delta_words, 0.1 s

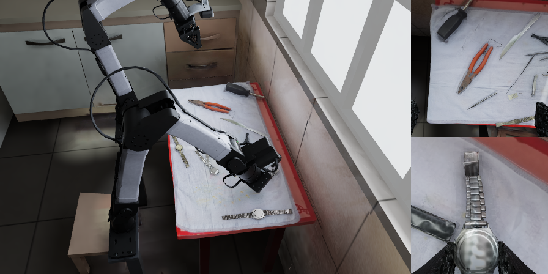R 174 837 667, 41 82 39, 65 4 -76, 35. L -29 571 1069, 47 88 7, 17 -1 -99, 94. Camera 884, 0 70 72, 100 -1 0

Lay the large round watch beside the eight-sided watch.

R left 12 down 6 near 22 cw 8 tipright 4 close 11 L right 0
